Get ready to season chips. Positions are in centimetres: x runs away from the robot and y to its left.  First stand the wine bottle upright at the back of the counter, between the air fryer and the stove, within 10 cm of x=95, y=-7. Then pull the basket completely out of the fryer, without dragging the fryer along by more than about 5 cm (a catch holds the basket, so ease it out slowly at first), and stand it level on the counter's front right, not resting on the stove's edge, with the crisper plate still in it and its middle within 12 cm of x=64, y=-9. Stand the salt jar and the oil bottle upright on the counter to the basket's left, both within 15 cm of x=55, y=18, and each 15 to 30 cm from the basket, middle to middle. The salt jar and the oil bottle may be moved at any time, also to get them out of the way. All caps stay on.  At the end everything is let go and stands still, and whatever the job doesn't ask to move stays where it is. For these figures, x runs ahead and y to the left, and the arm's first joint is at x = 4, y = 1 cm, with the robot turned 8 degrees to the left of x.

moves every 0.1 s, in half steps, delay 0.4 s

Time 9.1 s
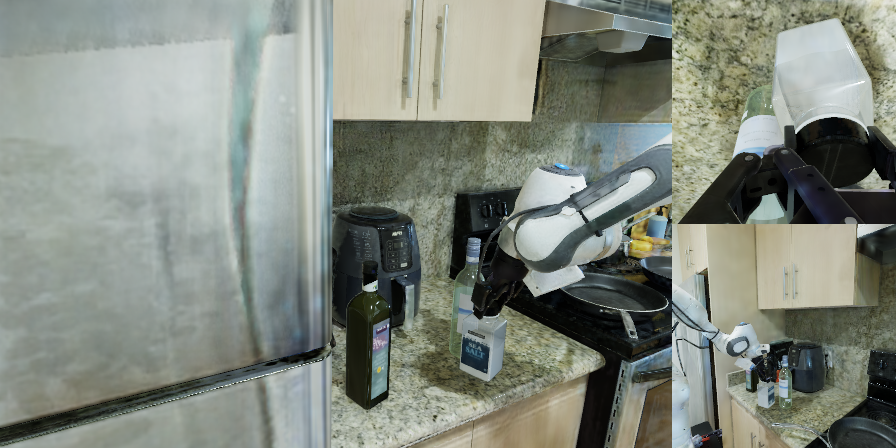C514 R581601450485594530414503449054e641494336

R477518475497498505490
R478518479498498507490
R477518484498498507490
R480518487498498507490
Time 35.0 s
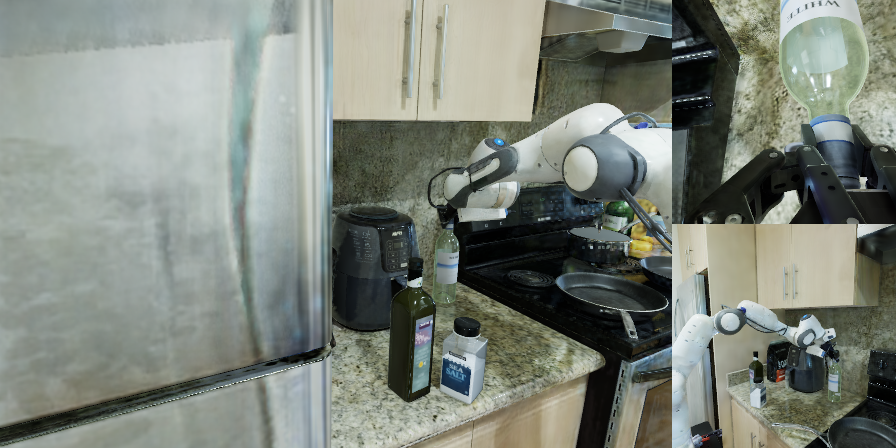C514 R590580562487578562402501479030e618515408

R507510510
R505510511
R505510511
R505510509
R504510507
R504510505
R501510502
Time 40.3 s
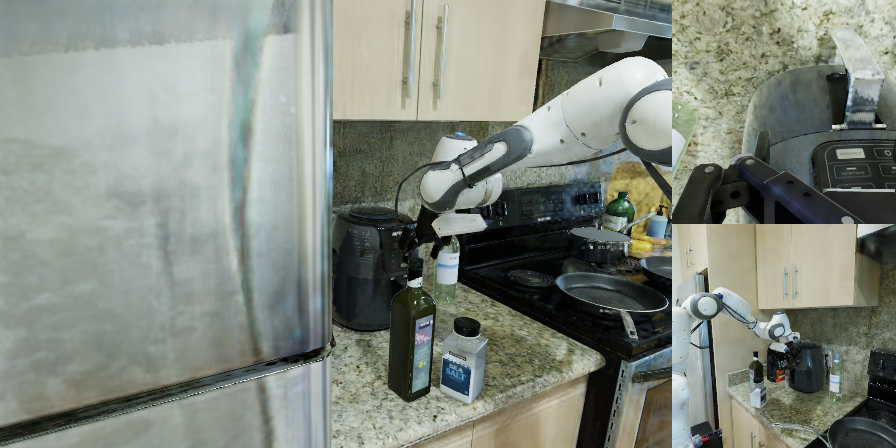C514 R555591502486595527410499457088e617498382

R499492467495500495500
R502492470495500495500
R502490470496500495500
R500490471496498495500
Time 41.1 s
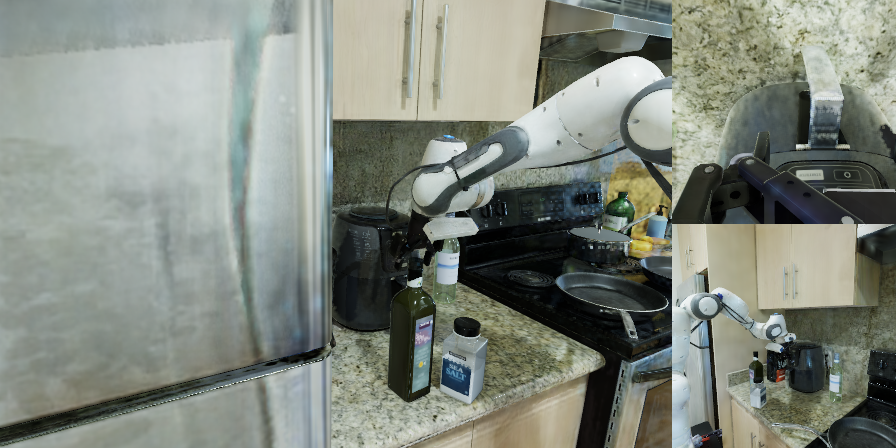C514 R549593496487596523411499455088e616498381

R514488484
R514488484
R514488484
R510488485
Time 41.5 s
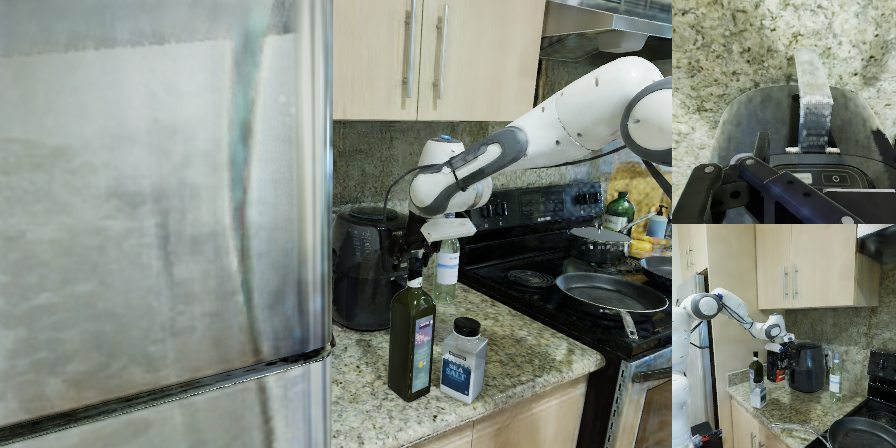C514 R548593495487597522411499454088e615498380

R508490490
R507494494
R504500499
R502502501
R501504504
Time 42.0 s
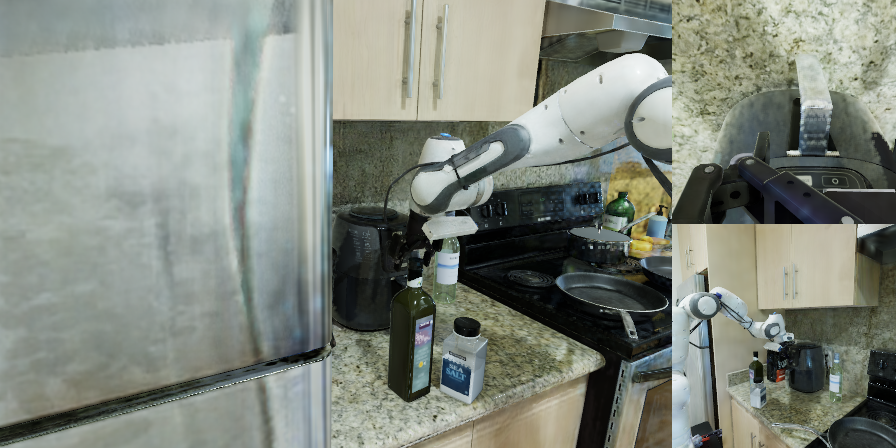C514 R549592493489597522411500454088e616498380

R499502502
R497502503
R497502503
R497502503
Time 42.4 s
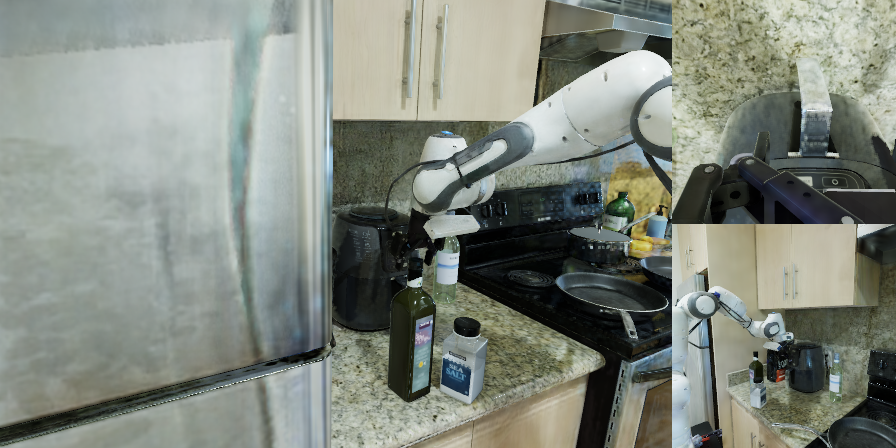C514 R550591492489597522411500455088e616497378

R497502505
R497502505
R497502505
R497502505
R497502505
R497500505
R497500505
R497500505
R497498505
R496514507501500502495
R495528512501500502495
R492550517501500502488
R490562517500500500492
R492558515500500500494
R493550512501500502493
R495540512501500502493
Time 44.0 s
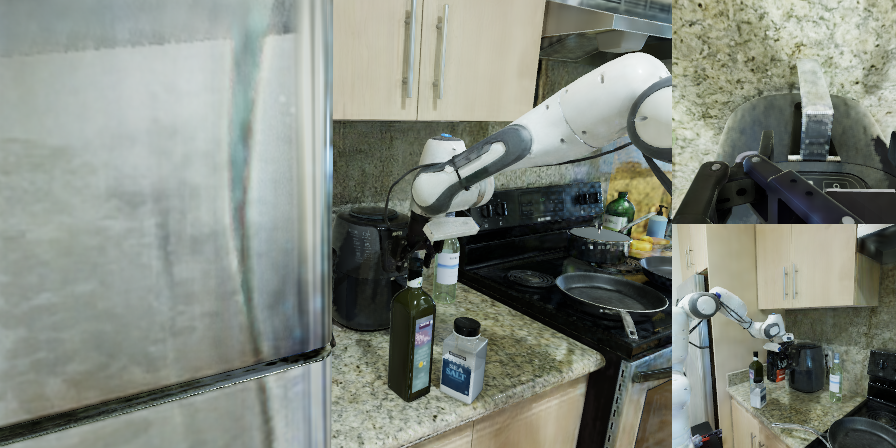C514 R549594493489597522411500455081e615498380

R496532509501502502495
R496526507
R496520507
R497512505
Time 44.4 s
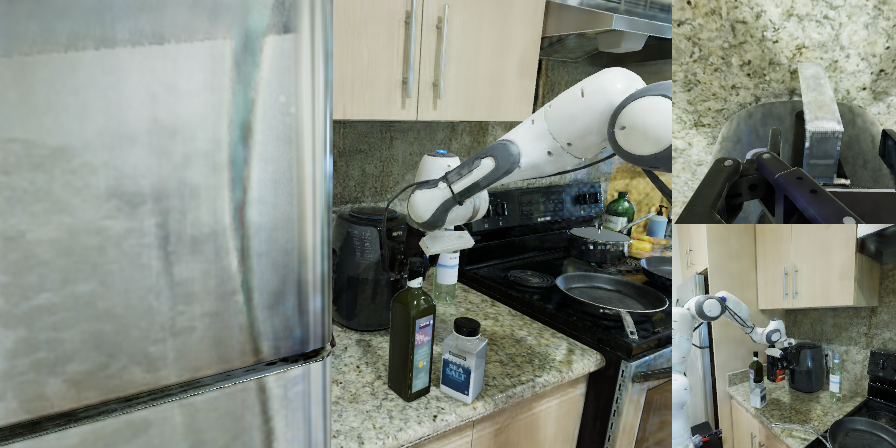C514 R548603495489597521411500455068e613500384

R497512505
R497512505
R497514505
R497514505
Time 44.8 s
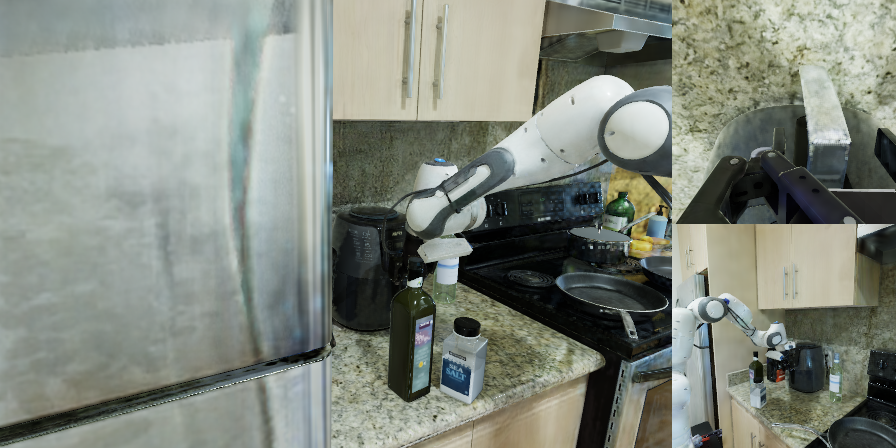C514 R548607496489597521411500455068e612501386

R497510505
R497504505
R499500502501500502460
R499498502501500502460
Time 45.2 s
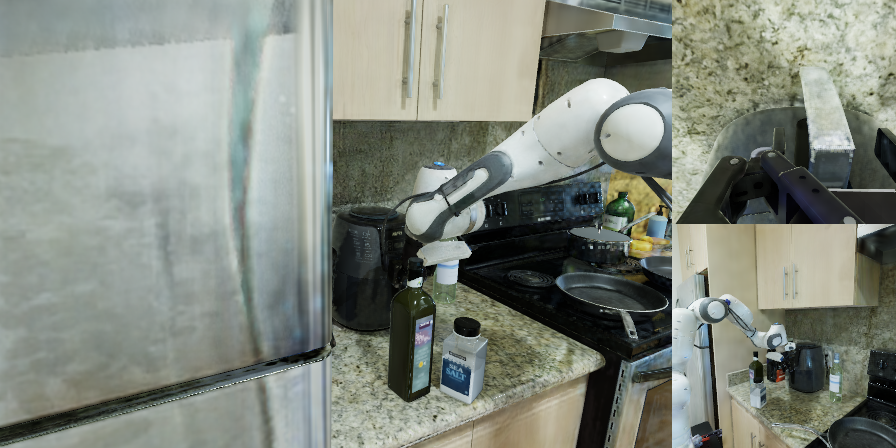C514 R548609496489597521411500455068e611502387

R499498502501500502460
R499498502501500502460
R499498502501500502460
R499500502500500500465
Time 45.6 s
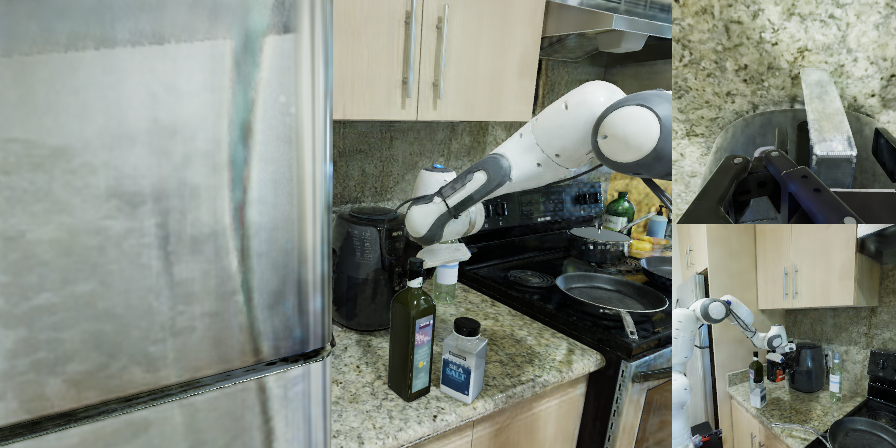C514 R548610496489597521411500455055e611502388

R496500499500500500471
R496500499500500500471
R496500499500500500471
hold
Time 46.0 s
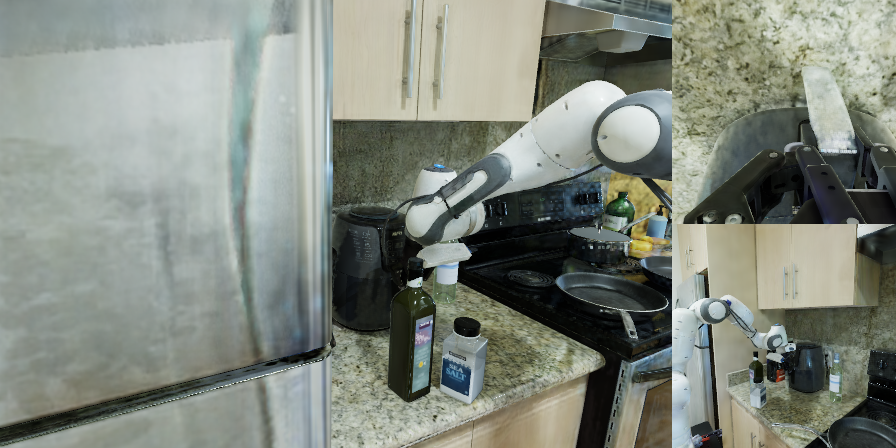C514 R548610497489597521411500455030e611502388

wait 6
R500502492
R504502484
R506502478
R510504470
R515504463
R519504455
R520504453
R522504450
R521504449
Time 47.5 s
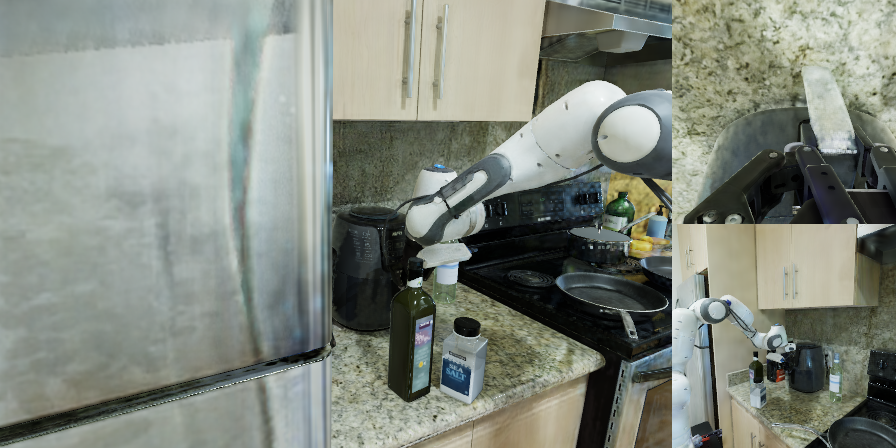C514 R548610497489597522411500455030e611502387

R522504446
R524504444495500497490
R525504441493500498490
R527504441493500498490
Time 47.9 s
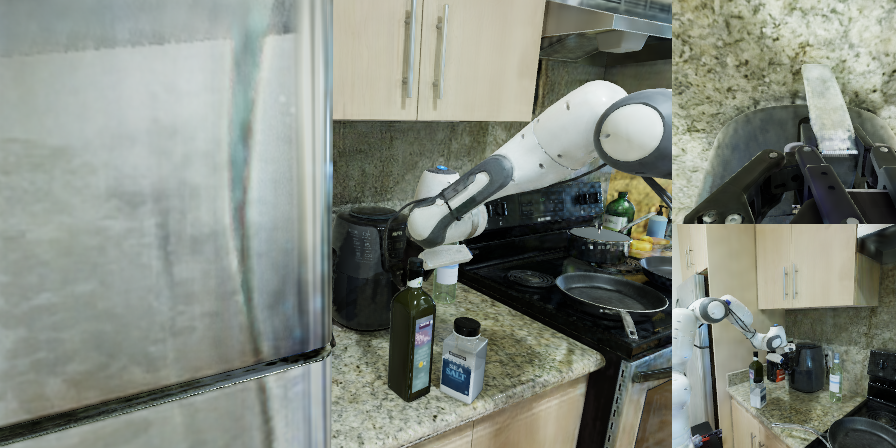C514 R548610497488596524411500455030e612502387

R527504439493500496490
R528504436493500496490
R529504434491500496490
R531504431491500496490
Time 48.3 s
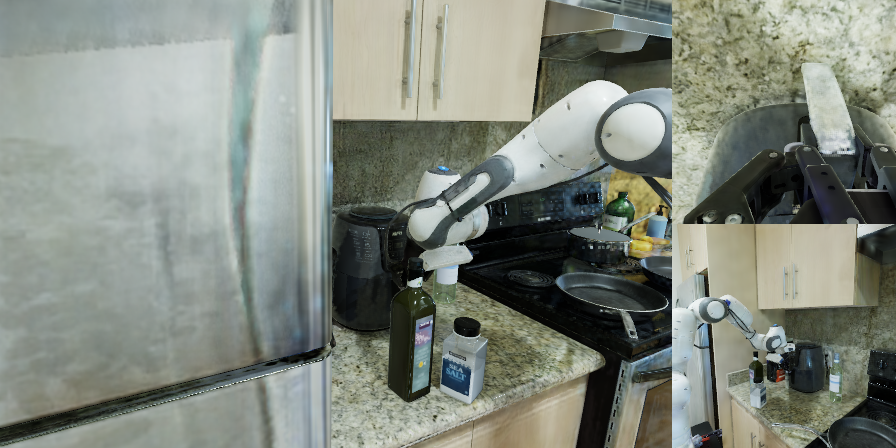C514 R548610497487596525411500455030e612502387

R532504429490500494490
R532504429490500494490
R534504426490500494490
R535504424490500494490
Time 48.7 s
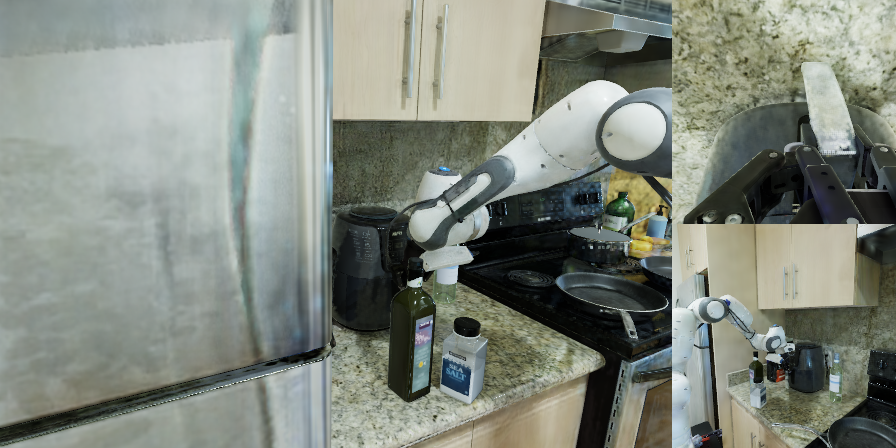C514 R548610497487596525411500455030e612502386

R534504422490500494490
R536504420490500494490
R538504419488500495490
R539504417488500493490
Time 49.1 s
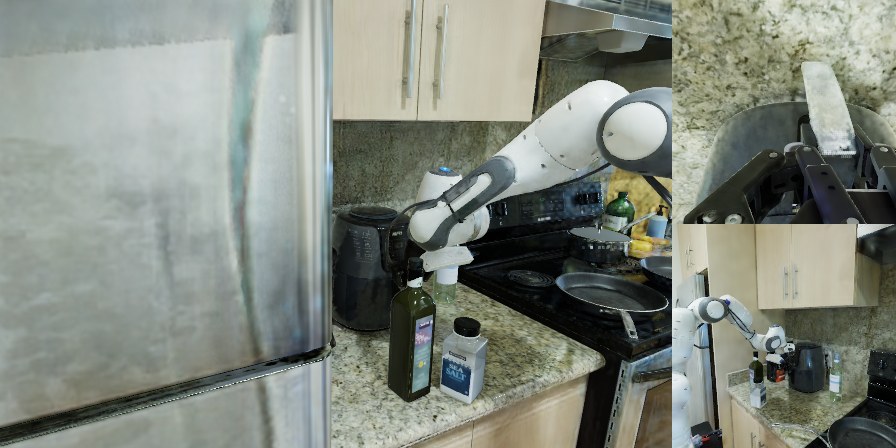C514 R548610497487596526411500455030e612501386

R539504415488500493490
R541504414488500493490
R542504412488500493490
R542504412488500493490
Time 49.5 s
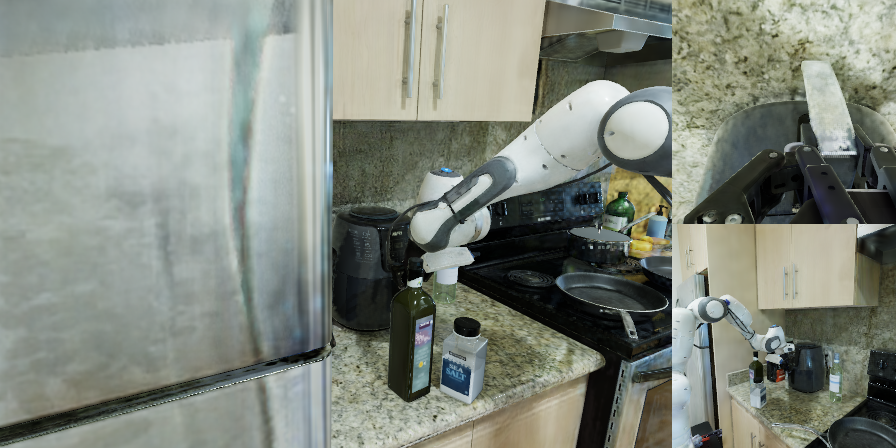C514 R548610497486595527411500455030e612501386

R543504409488500493490
R544504411488500493490
R539502423490500494490
R532502441493500496490
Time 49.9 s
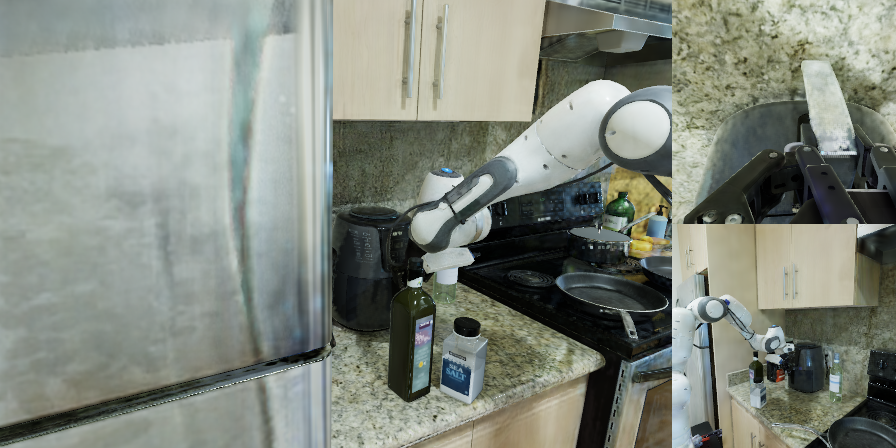C514 R548610496486595527411500455030e613501385

R525500454493500496490
R520500461493502496490
R519498464493502496490
R519498464495502495490
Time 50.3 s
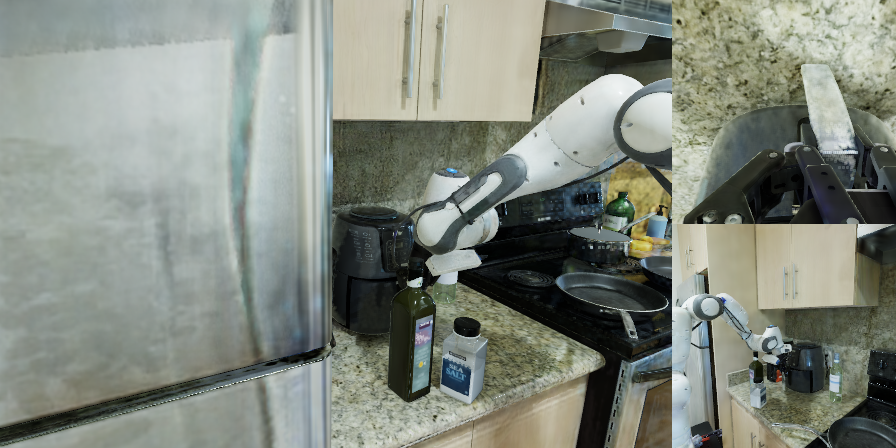C514 R551610490487596524411500455030e614499382

R519498464493502496490
R518498468495500497490
R514498475
R509498487
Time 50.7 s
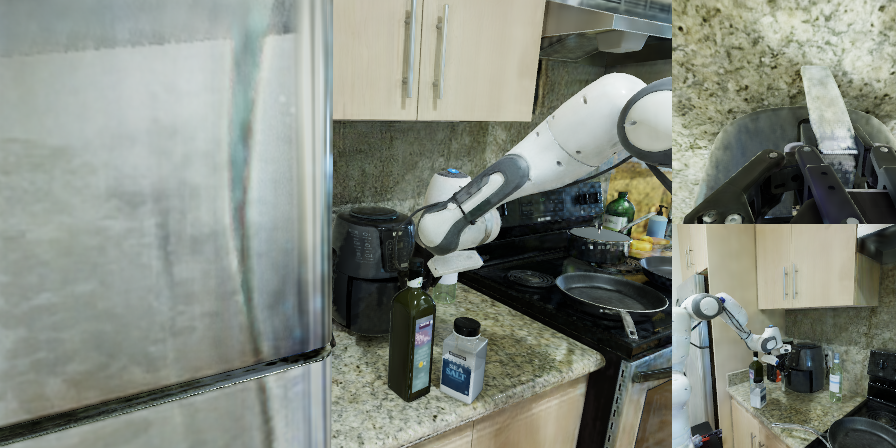C514 R552610489487596524411500455030e615498381

R501496498
R497496505
R494496510
R494496510
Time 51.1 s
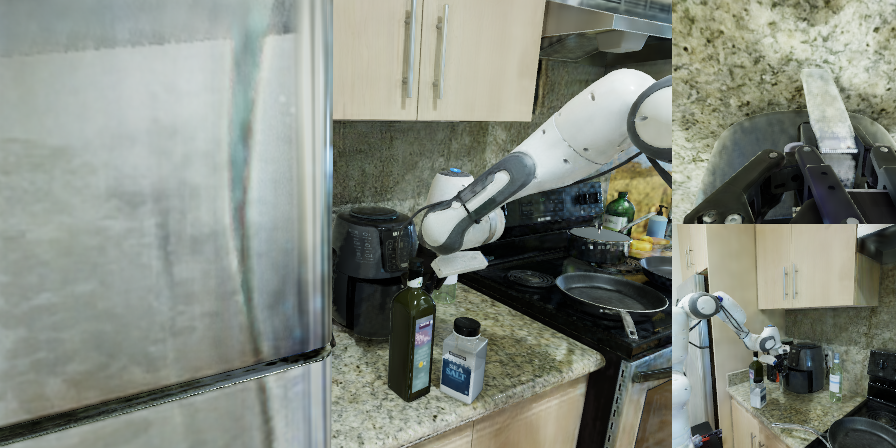C514 R554611484489597521411500455030e616497379

R499494498
R506492486
R520488461
R532486437
R550484426
R562480423504496501490
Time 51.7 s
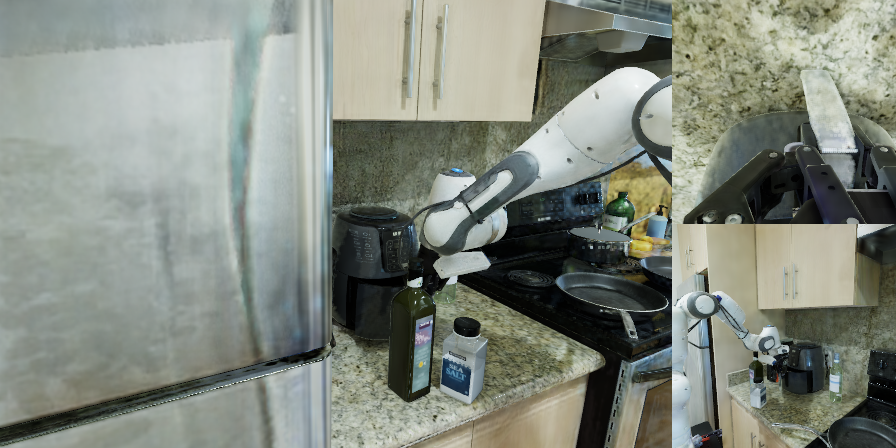C514 R555611483489597521411500455030e617497377

R577480439507492502490
R586480459507488504490
R594480480507484504490
R598480494508484506490
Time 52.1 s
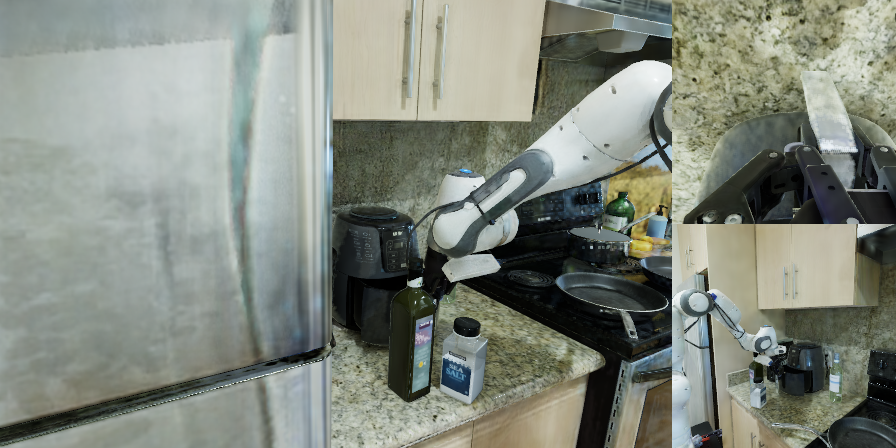C514 R560611474490598519411500455030e621494371

R569480504508488506490
R569478510508488506490
R571478516508488508490
R562476520508490508490
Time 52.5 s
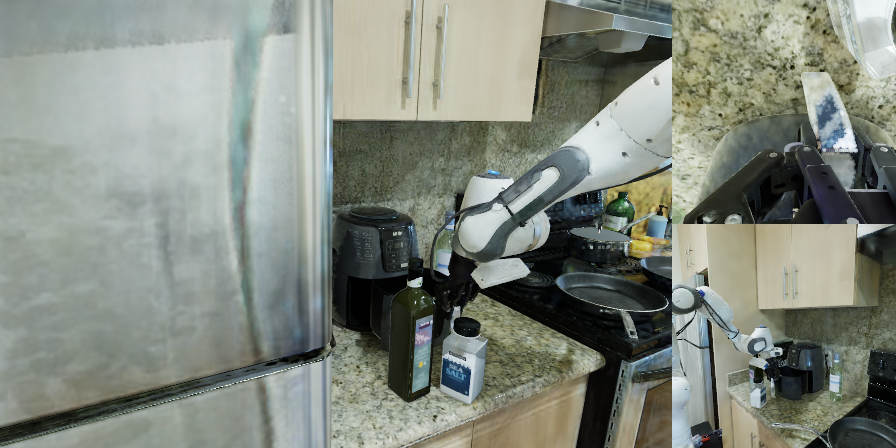C514 R574611467491598518413501450030e627492363

R572476521508492506490
R581480517508492506490
R573480517508492506490
R580480513508492506490
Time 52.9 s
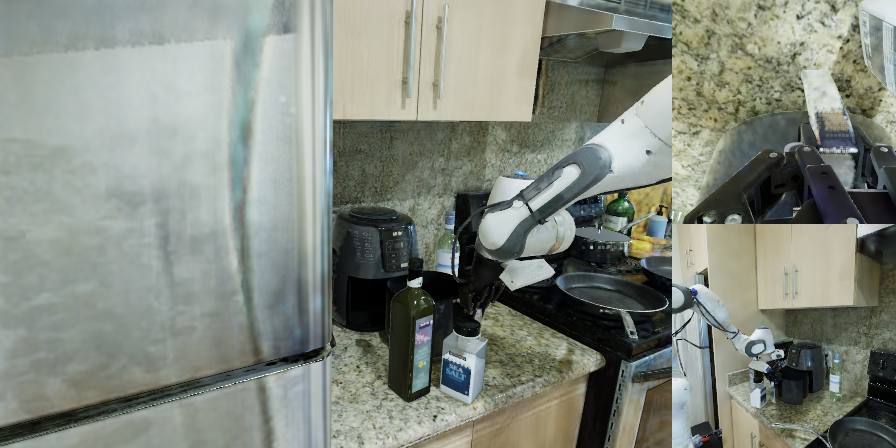C514 R583611466489598517415500447030e631492359

R581482509507492504490
R574482506507494504490
R569484504507494504490
R561484504507496504490
